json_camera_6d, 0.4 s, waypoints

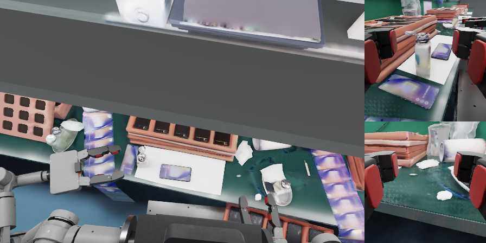R 345 362 1047, -7 -89 46, 100 -5 6, 106. L -293 187 1034, 96 -15 23, 22 91 -34, 106. Camera 1171, 2 -41 -91
{"right": {"position": [0.345, 0.362, 1.047], "rotation": [0.031, -0.461, -0.887, 0.997, -0.049, 0.061], "gripper": 0.106}, "left": {"position": [-0.293, 0.187, 1.034], "rotation": [0.158, -0.380, -0.911, 0.225, 0.913, -0.342], "gripper": 0.106}}

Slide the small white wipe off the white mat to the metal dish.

{"right": {"position": [0.341, 0.395, 1.065], "rotation": [0.031, -0.449, -0.893, 0.945, -0.279, 0.173], "gripper": 0.106}, "left": {"position": [-0.294, 0.189, 1.038], "rotation": [0.157, -0.383, -0.910, 0.223, 0.912, -0.345], "gripper": 0.106}}
